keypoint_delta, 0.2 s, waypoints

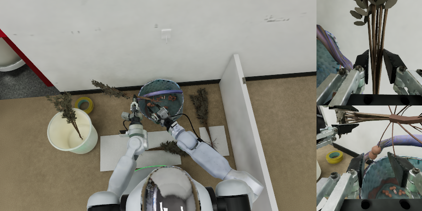R -62 1279 501, -62 24 74, 77 0 64, 35. L -151 1245 541, -7 21 97, -13 -97 20, 22. Camera 1636, -2 93 37, 100 2 0

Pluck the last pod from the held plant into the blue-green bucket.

R485504515526499522473498478 L500501500503521495497479504
